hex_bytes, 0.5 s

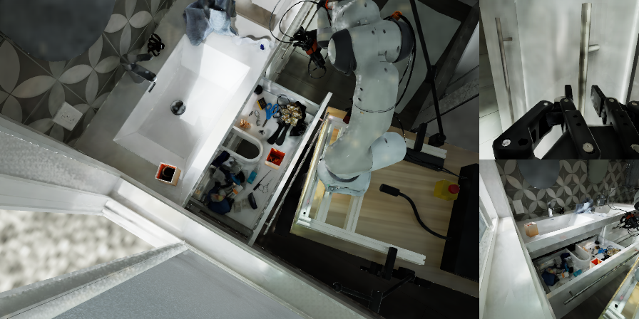R 254 1303 841, -61 72 33, -62 -69 36, 29. Camera 1194, 0 98 21, 100 0 0

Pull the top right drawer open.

800800842800800800AA2
